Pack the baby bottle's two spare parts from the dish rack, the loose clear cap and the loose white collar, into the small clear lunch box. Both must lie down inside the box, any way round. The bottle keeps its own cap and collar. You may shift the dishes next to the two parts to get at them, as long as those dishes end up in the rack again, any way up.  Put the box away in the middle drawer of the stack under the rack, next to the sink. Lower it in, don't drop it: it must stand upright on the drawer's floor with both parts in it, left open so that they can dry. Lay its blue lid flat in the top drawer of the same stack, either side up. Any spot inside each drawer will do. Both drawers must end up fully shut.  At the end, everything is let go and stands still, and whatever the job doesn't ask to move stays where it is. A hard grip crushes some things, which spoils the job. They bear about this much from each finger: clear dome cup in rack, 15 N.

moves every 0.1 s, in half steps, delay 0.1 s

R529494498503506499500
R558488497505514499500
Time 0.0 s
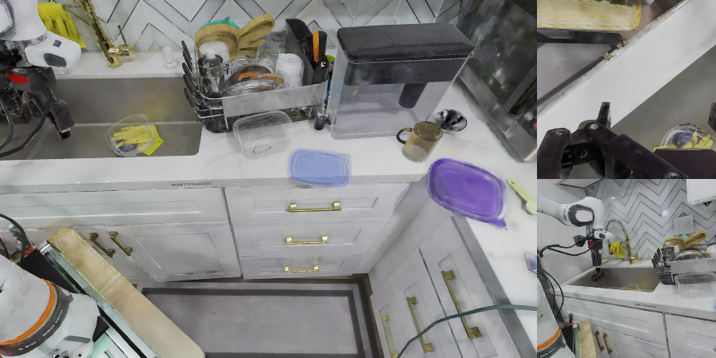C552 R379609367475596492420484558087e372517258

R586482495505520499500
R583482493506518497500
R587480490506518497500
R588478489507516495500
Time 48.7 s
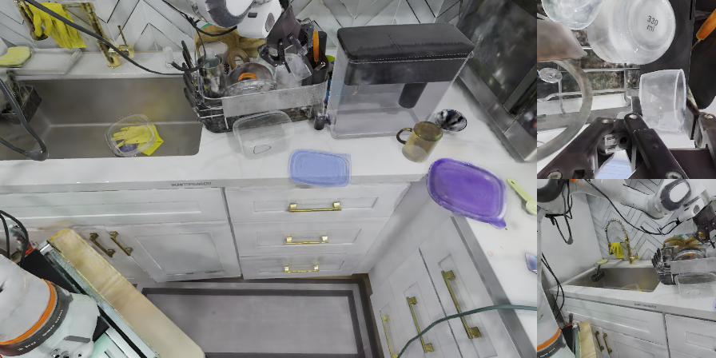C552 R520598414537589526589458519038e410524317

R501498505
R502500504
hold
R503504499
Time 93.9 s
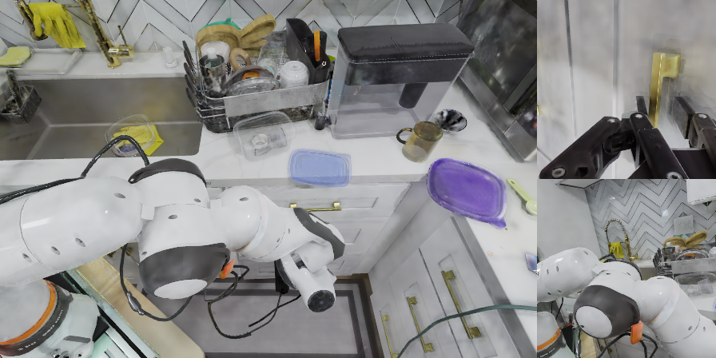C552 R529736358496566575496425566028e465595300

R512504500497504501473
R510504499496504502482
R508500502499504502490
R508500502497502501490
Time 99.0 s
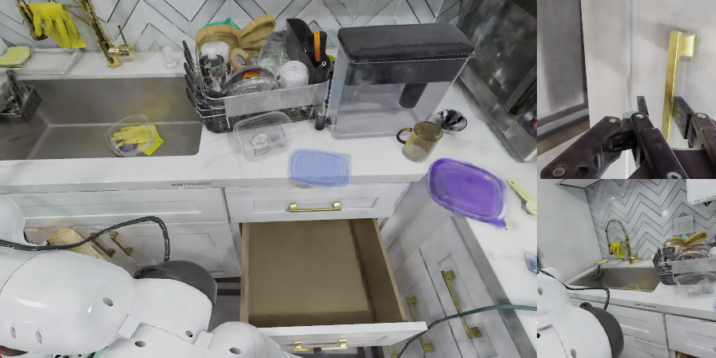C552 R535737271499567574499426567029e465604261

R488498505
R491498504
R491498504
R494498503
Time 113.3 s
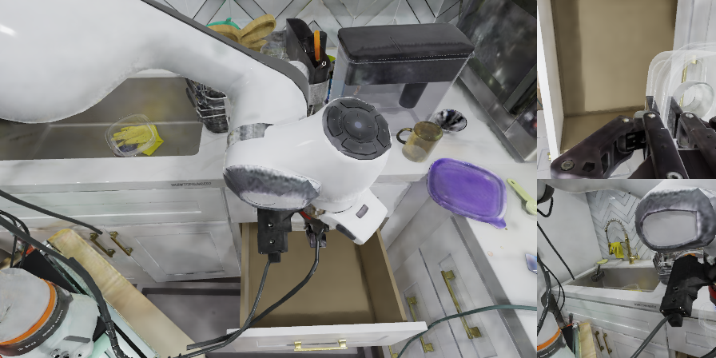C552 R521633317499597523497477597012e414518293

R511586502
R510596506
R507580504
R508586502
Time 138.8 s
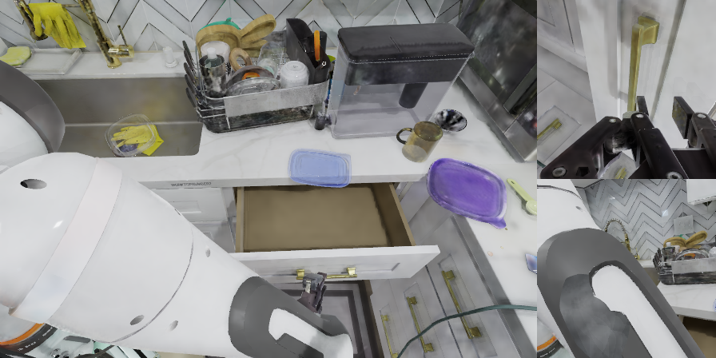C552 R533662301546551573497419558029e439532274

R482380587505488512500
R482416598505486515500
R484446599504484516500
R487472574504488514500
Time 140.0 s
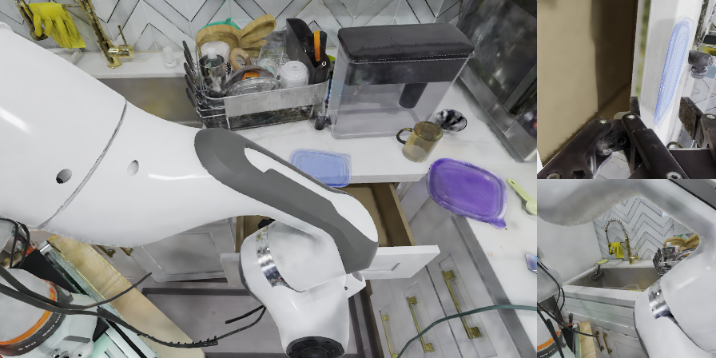C552 R530636335514546588495412547041e432526282

R529516538507484516500
R527512537505484515500
R526510534504486514500
R523510532504488514500
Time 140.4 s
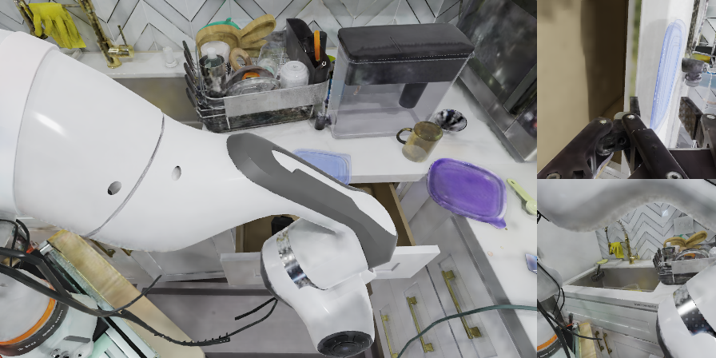C552 R532637339506543590496410543041e437530281

R521510531504488514500
R520512530505488512500
R520512530503488511500
R518514524501490510500
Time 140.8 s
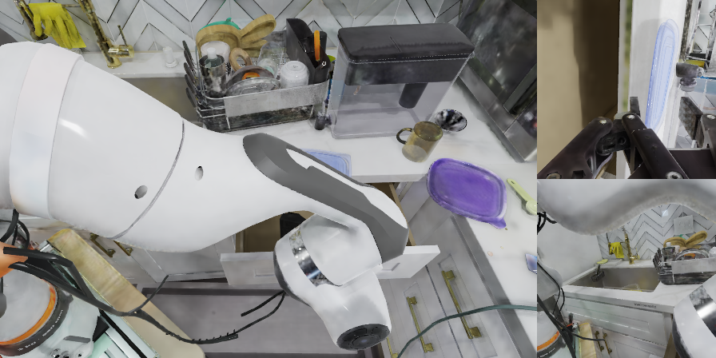C552 R533636342501541591496409541041e440532282

R517514519499494509500
R515514514499496509500
R513512510499496509500
R513512510498496508500
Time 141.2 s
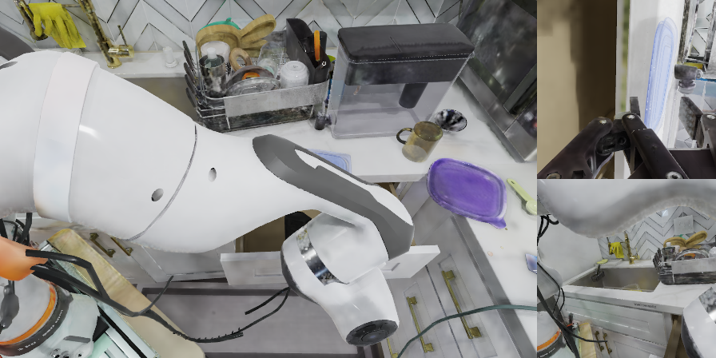C552 R533636343499540592497408540041e442534282

R511512509499496506500
R511512509
R508510507
R505506503
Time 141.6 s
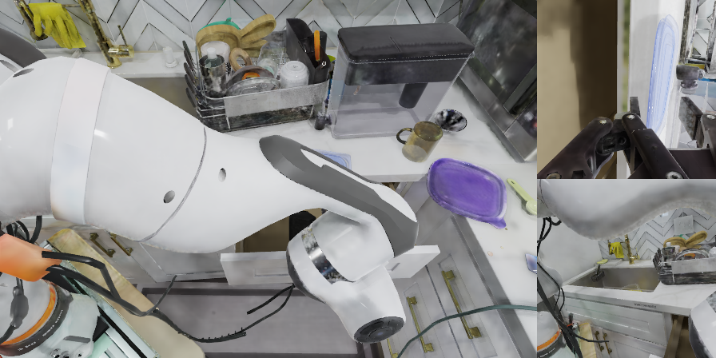C552 R535637344497541591499409541041e443535282

hold
hold
R498496499
R497496498
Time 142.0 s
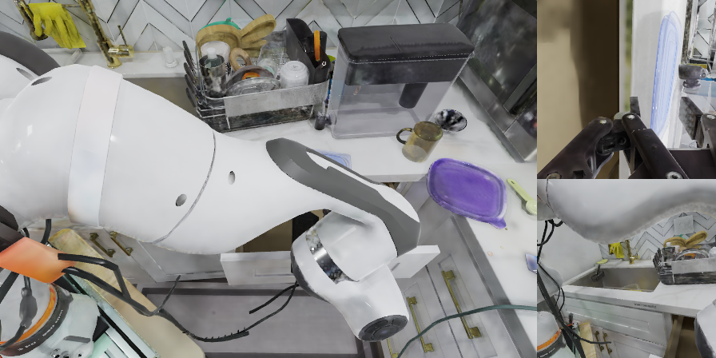C552 R535638344496540591499409540041e444536282

R497496498
R497496498
R497496498
R497496498
R497496498
R497496498
R495502513
R495508529
R494514545
R496518555
R500522560
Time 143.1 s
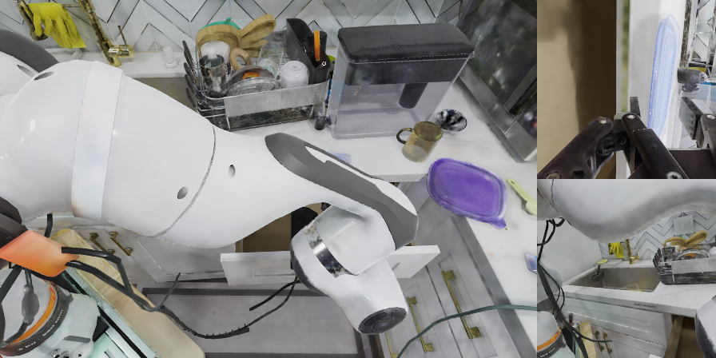C552 R534638348494541591498409541041e444536284

R506526561500508500500
R511524545500508500500
R512520528502508501500
R513516514502508501460
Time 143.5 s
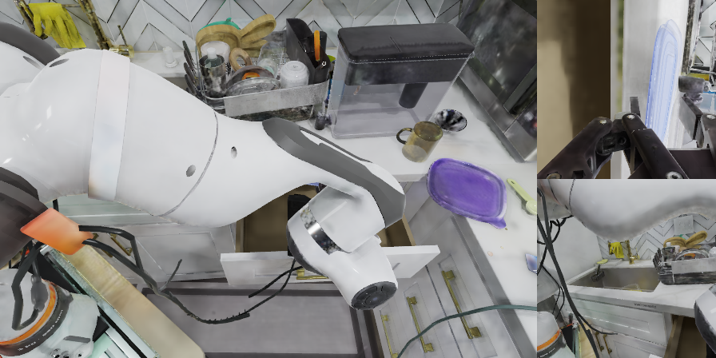C552 R533640355494542591498409541041e444537286

R515512506502508501460
R515512506502508501462
R515512506503508499472
R512510507503506499481
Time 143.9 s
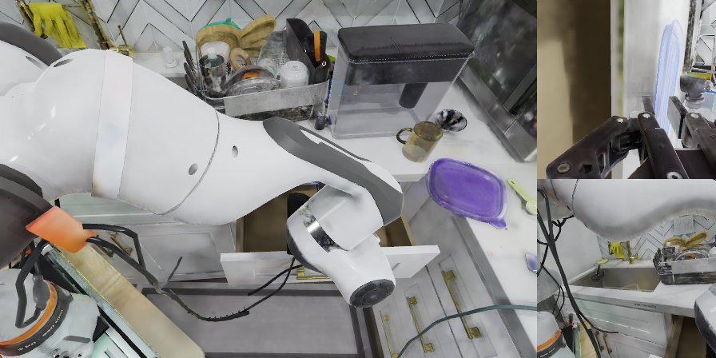C552 R533640356495541591499409541015e444537286

R507512504500504500485
R504514500498502499486
R504514498498502499486
R503514495
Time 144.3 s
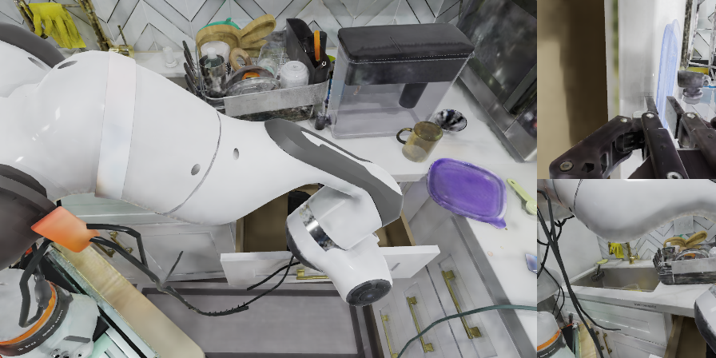C552 R534640357497540592500408540015e445537286

R501514494
R501512494
R501512494
R502482489
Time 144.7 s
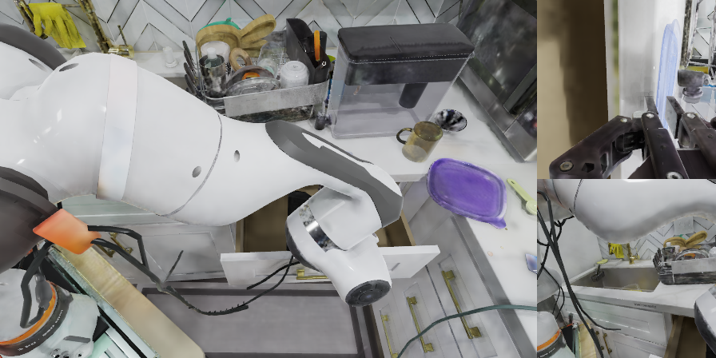C552 R534640357497539592500408539015e444537286

R502452485
R500422479
R497394477
R492406482497498501487
R483430485497496501490
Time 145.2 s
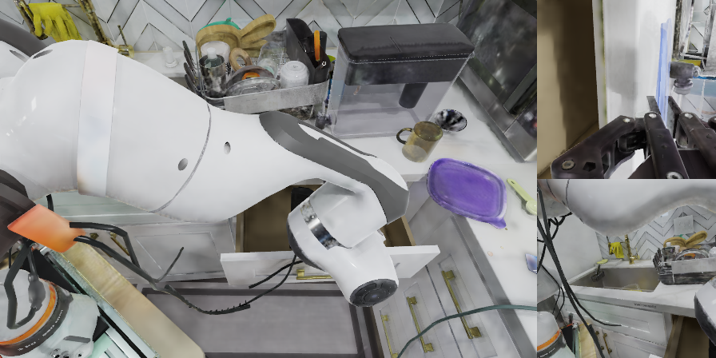C552 R538632355500540592499408540009e442535285

R477456489498494503492
R475472492500494504492
R475476492500494504492
R478472494501494503492
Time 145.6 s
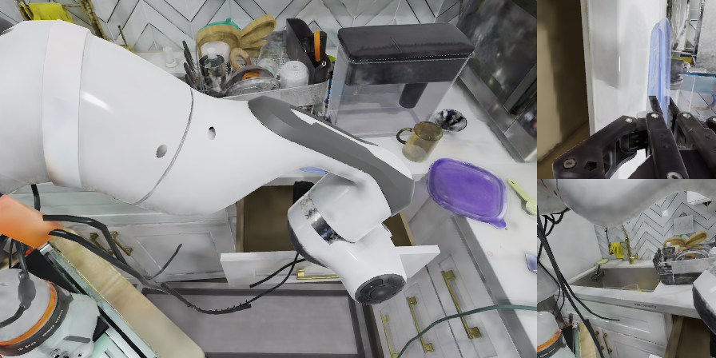C552 R537630354500541591499409541008e440533285

R480470495501494503492
R483474497
R488482500
R492494502
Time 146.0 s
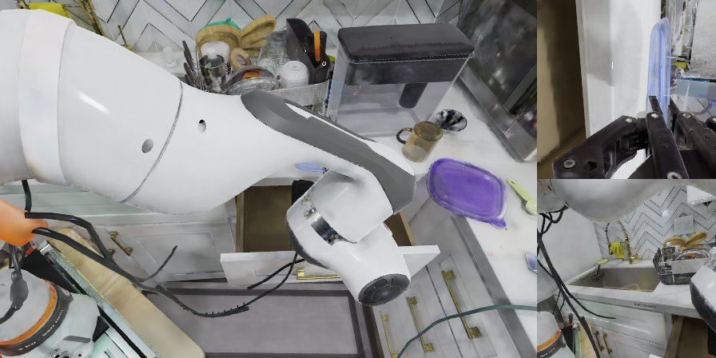C552 R535626353497541591499409541008e439531285

R496502502
R501506503
R502506504
R505504503
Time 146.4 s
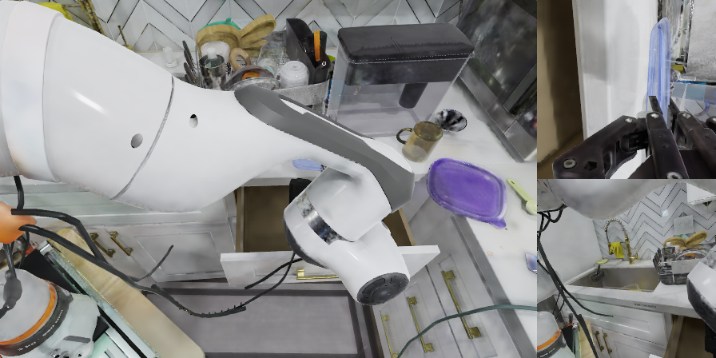C552 R534626353497541591500409541008e438531285

R505504503
R506504501
R506504501
R506502501
R506502501
R506502501
R502490473487500499493
R497478445471500497493
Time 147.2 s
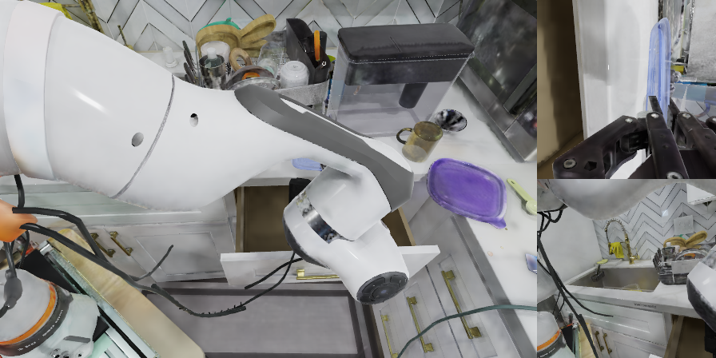C552 R534626353496542591499409542008e437530285

R497474442469502498493
R489460436460502497493
R481454433454504499493
R473462435447504499493
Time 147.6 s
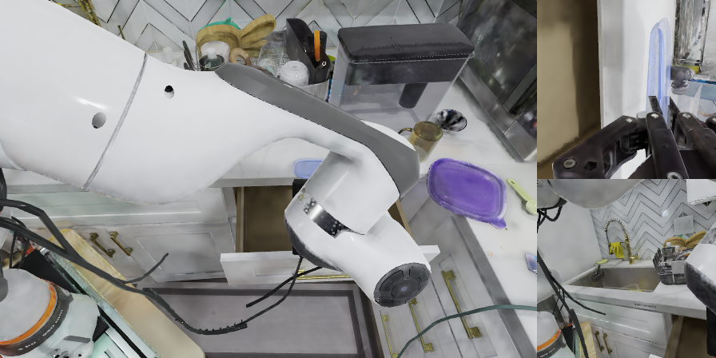C552 R534623343496557582498418557008e432527285

R465468440444504497493
R463508453451504497493
R464546463455504497493
R468552475470504499493
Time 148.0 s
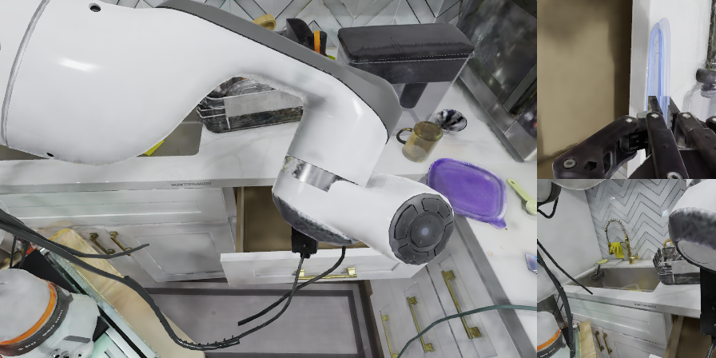C552 R532622336497576565497435576008e426523287

R477572484482502499493
R485578489491502499493
R492592490
R495578493
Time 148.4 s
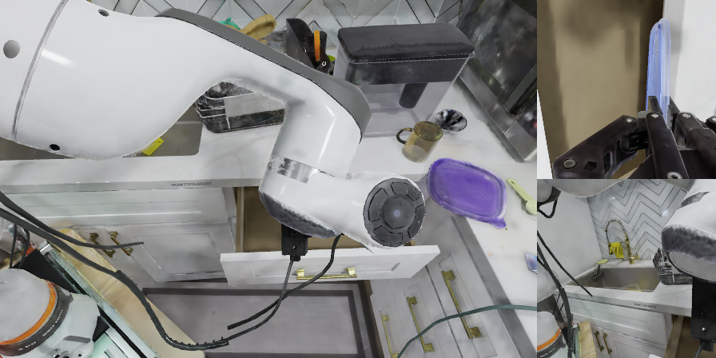C552 R529632334497581559499441581008e426523288

R499582502
R501582510
R503590515
R501574514
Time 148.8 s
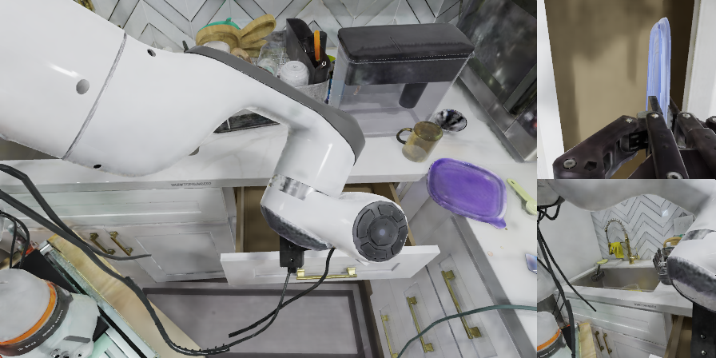C552 R529645334496582557499443582008e431526289

R500574528500500496493
R502572540
R503576555499502495493
R504560549
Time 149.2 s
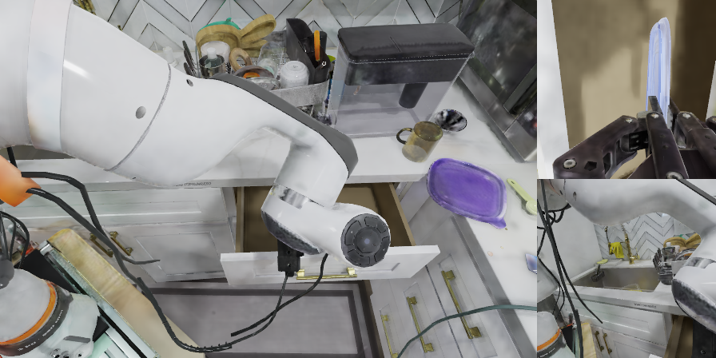C552 R528656337496583556499444583008e436530292

R505562551499500495493
R507562555499500495493
R510566562
R510564559
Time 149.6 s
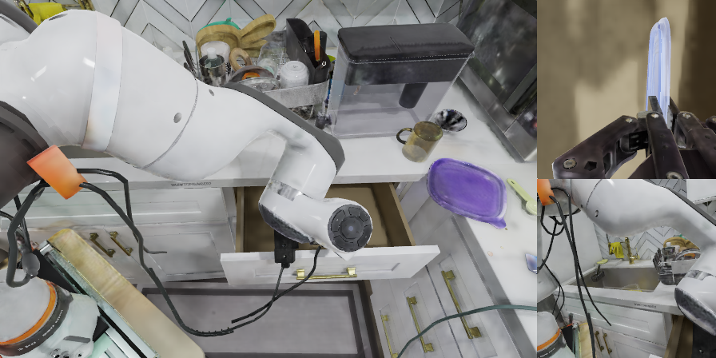C552 R527666344496584554498446584008e440534295

R511558553502502497493
R512538535
R513520521
R510510511502502497514
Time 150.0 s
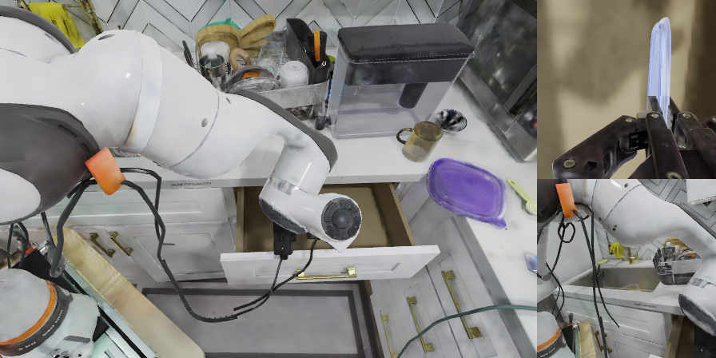C552 R528672350496584554498446584008e444538298

R508510507502502497510
R504510505502500497509
R503504506
R502496504
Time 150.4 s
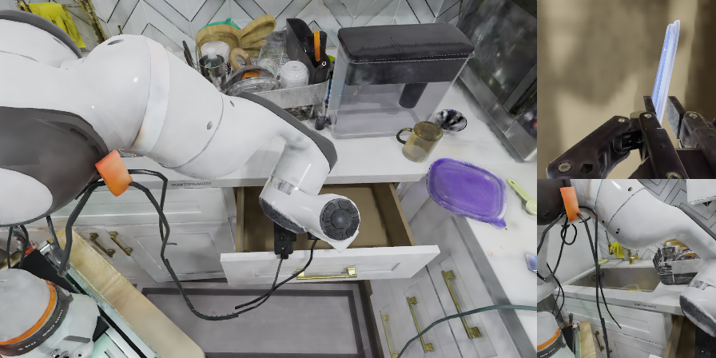C552 R528674351498584554498446584018e444539299

R504492500
R503490499
R499492497
R497494498
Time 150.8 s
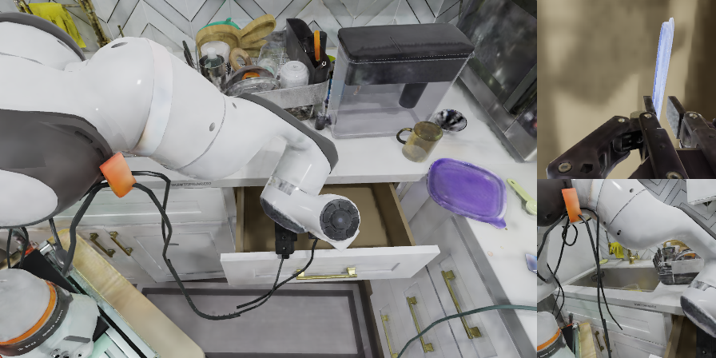C552 R529673351498584554497446584018e445540299

R494496499
R494496499
R494512487483500502500
R495526474468500500500
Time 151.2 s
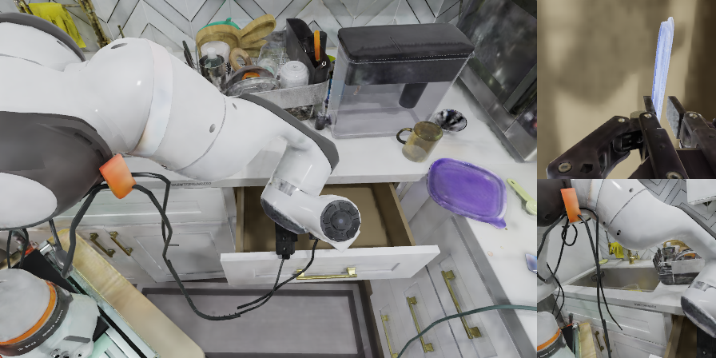C552 R529673351498584554497446584018e445540299

R496542463453500501500
R495554460444502500500
R495558465443502499506
R499556467447502499506
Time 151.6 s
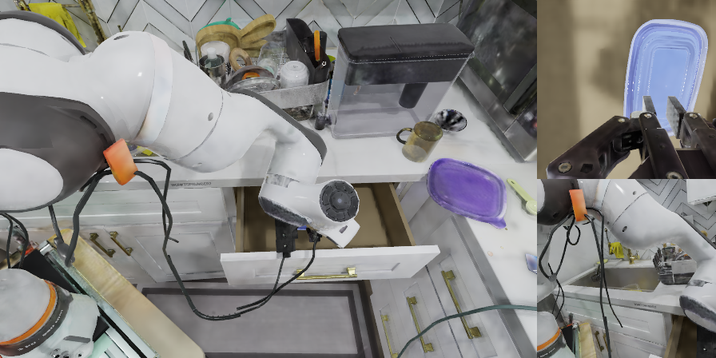C552 R528679346498593535496465593019e444541304

R502550469454502499505
R508536475467504497500
R514530476474504497507
R516524477479504497507
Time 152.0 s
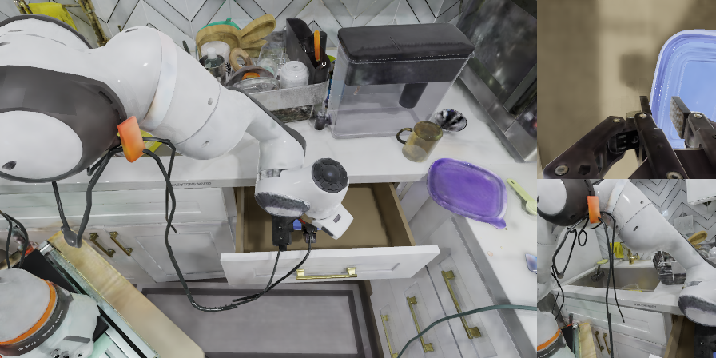C552 R527684344498598520497480598025e442543311

R515524479480502498505
R516524481480502498500
R515526483480502498500
R514526485479502497500
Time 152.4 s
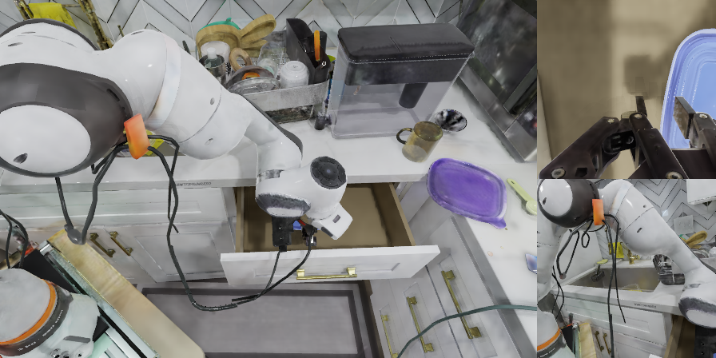C552 R527687342498599514497486599031e443545314

R513520489483500497500
R514514492486500496500
R513508494489500496500
R514504492490502497500
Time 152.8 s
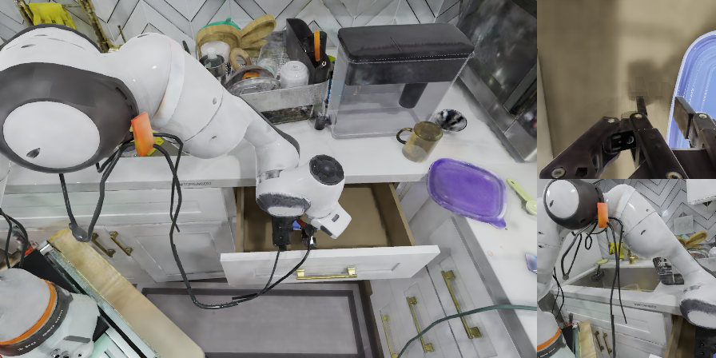C552 R527689341498599511497489599031e443546315

R514504492490502497500
R514504492490502497500
R510504494492502498500
R505504499
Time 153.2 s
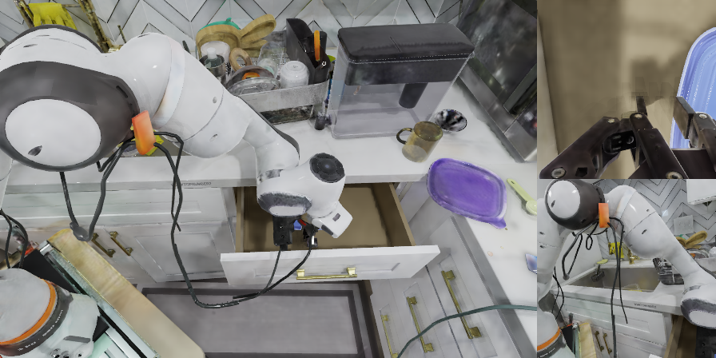C552 R528689340499600508497492600031e443547316

R503504499
hold
hold
hold
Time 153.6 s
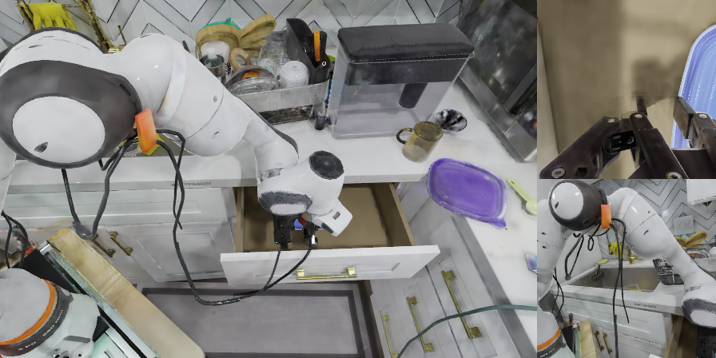C552 R529690340499600506498494600031e443548317

hold
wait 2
R498452499
R499406497
R496364491
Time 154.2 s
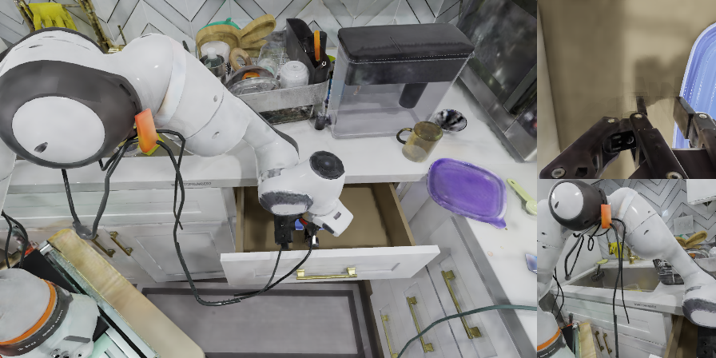C552 R530687340500600506497494600031e441545317

R486334487
R475326479
R465330468504500505500
R461370445506500506489
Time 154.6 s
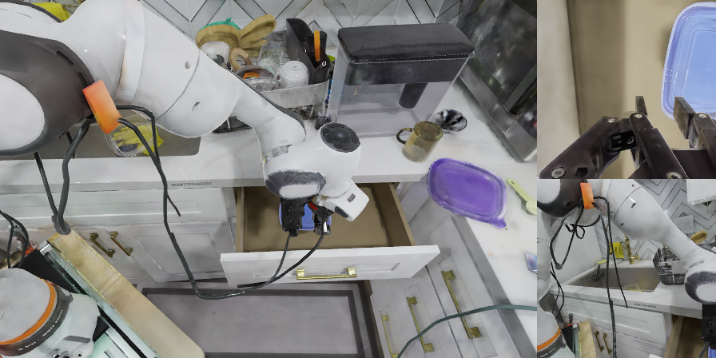C552 R534667338502600506497494600031e436538313

R460410426506500506489
R463444413506498506491
R465470405508496507486
R470484401509494505486
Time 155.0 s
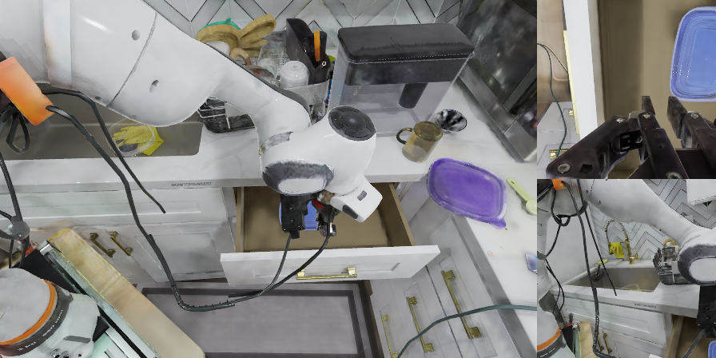C552 R533653326502600507499493600017e430529305

R472488401510494506488
R474490434510496503500
R475502444514496504495
R475514448517496503495
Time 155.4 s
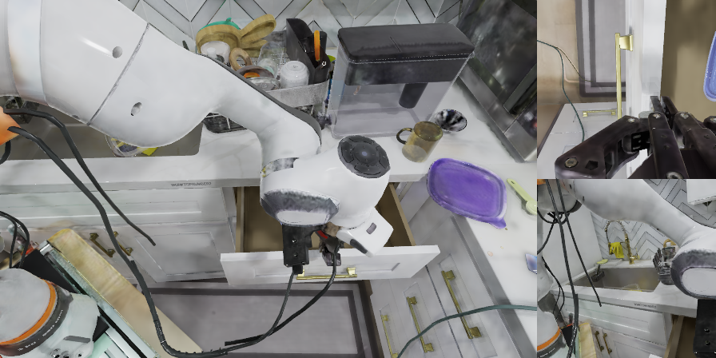C552 R532653312501600508499492600004e430527300

R478524446519496504500
R483546465520496502500
R487568490521496500500
R491590516519496499500
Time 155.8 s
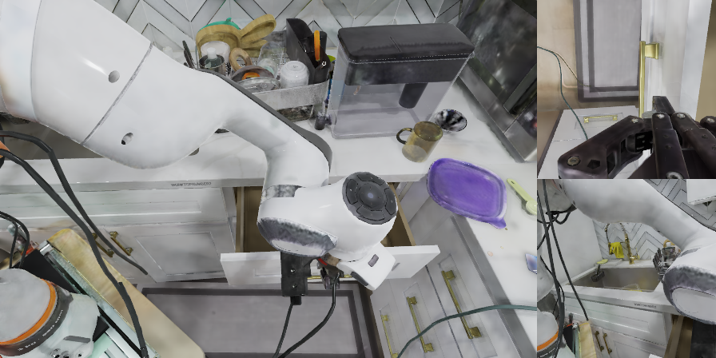C552 R530658304499599515499485599000e432528298

R493576524514496499500
R496552546522496499500
R500526567531496499500
R507508587543498497500
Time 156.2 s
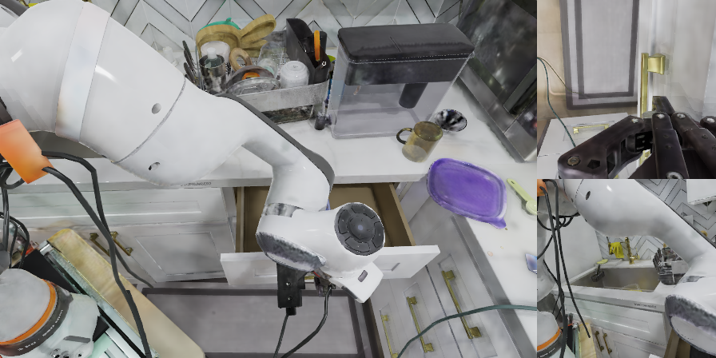C552 R528668308498598521499479598000e436532298

R509502600549498499500
R507504615556498500500
R506504624560496500500
R509506628560496500500
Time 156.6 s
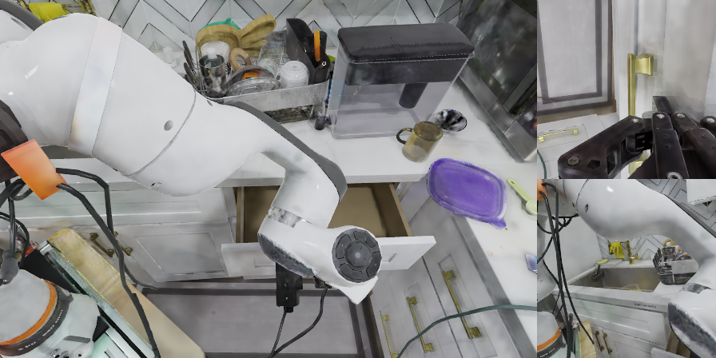C552 R529669318498591541499458591000e439534296

R510506626563496500500
R510506622561496499500
R511506620561498499500
R511504620557498498500
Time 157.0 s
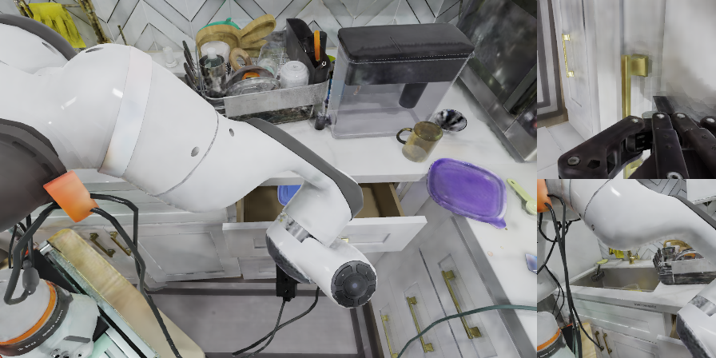C552 R528671333497577564500436577000e445538293

R511502620552498498500
R510500614548498498500
R510496589534500497500
R509494579528500496500
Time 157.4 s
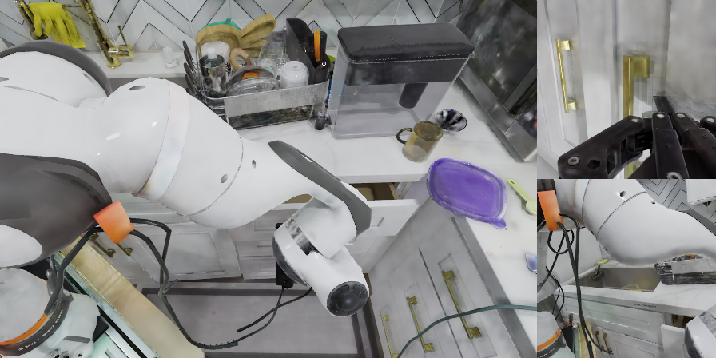C552 R528673346496563577500423563000e449544292

R509490568523500497500
R508486562521500496500
R508486558521500496500
R508486553519500495500
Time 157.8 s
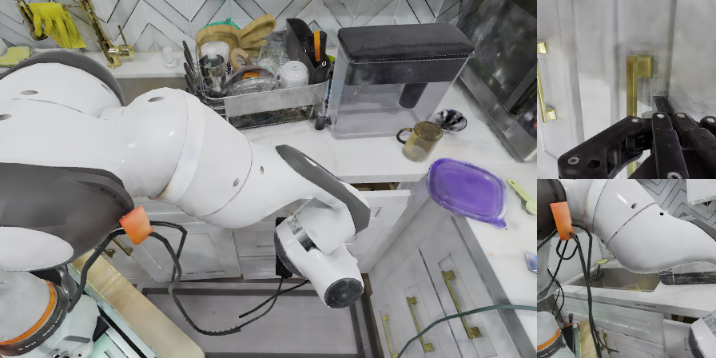C552 R528673352496559581500419559000e451546293

R509486544516502496500
R508486542515502495500
R508484542514502496500
R508484542512502495500
